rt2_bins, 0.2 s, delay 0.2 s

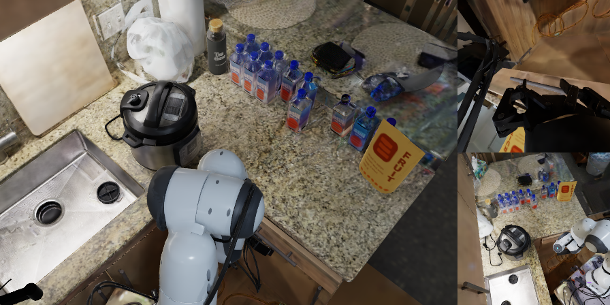R 408 -73 66, 15 -59 -79, 56 71 -43, 87. Camera -153 -152 1422, 53 18 -83, 31 -95 -1

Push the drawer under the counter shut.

0 132 126 128 128 128 128 0
